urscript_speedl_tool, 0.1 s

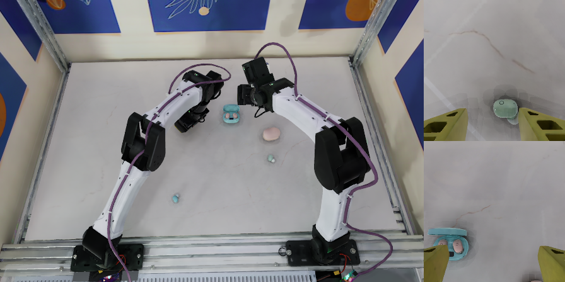R 131 824 656, 0 78 63, 100 0 0, 71. L -103 927 616, -32 94 14, 66 11 74, 37. Camera 959, -1 86 51, 100 2 0

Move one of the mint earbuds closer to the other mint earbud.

speedl(in_tool([0.000, 0.000, 0.000, 0.00, 0.00, 0.00]), a=5) # right
rq_move(59) # right
speedl(in_tool([-0.006, -0.001, 0.030, -0.02, -0.01, 0.00]), a=5) # left
rq_move(154) # left
